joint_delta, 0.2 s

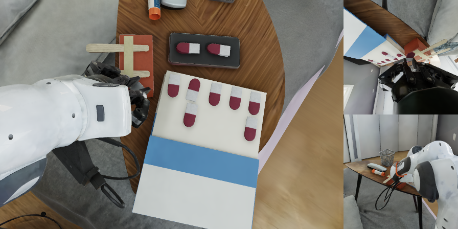R joints 124 1 -163 -134 9 171 -5, 500 -412 71, 50 -37 -78, 66 75 6, 25. Camera 299 -480 629, 27 0 -96, 10 -99 3

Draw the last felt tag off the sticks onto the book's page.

R413436555591773455119475
